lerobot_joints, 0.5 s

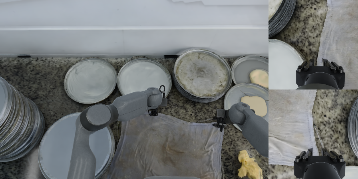R joints 24 22 -84 81 17 -16 -49, 504 -433 25, 18 7 -98, 98 -12 17, 31. L joints -25 -91 94 -55 -49 32 36, 569 -98 27, 15 -20 -97, -98 12 -17, 31. Camera 72 34 1268, 46 0 -89, 1 -100 0
{"right_j1.pos": 23.6, "right_j2.pos": 21.7, "right_j3.pos": -84.0, "right_j4.pos": 81.0, "right_j5.pos": 17.5, "right_j6.pos": -16.0, "right_j7.pos": -48.9, "right_grip.pos": 34, "left_j1.pos": -24.6, "left_j2.pos": -91.2, "left_j3.pos": 93.8, "left_j4.pos": -55.3, "left_j5.pos": -48.5, "left_j6.pos": 32.0, "left_j7.pos": 36.3, "left_grip.pos": 35}

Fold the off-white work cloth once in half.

{"right_j1.pos": 22.3, "right_j2.pos": 22.4, "right_j3.pos": -84.2, "right_j4.pos": 80.1, "right_j5.pos": 17.9, "right_j6.pos": -15.6, "right_j7.pos": -47.6, "right_grip.pos": 34, "left_j1.pos": -23.3, "left_j2.pos": -91.3, "left_j3.pos": 94.0, "left_j4.pos": -54.1, "left_j5.pos": -48.1, "left_j6.pos": 31.4, "left_j7.pos": 35.9, "left_grip.pos": 34}
